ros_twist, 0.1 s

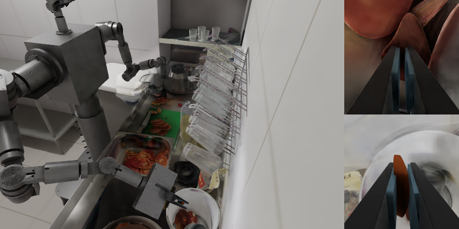R 664 -439 213, 85 7 -52, -18 -90 -40, 8. L 312 464 25, 0 0 -100, -96 27 0, 4. Camera 726 -793 888, -21 75 -63, 96 27 0

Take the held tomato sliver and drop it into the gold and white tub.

right_twist: {linear: {x: 0.002, y: 0.000, z: 0.008}, angular: {x: 0.00, y: 0.00, z: 0.00}}
right_gripper: {position: 0.046}
left_twist: {linear: {x: -0.002, y: 0.001, z: -0.010}, angular: {x: 0.00, y: 0.00, z: 0.00}}
left_gripper: {position: 0.004}
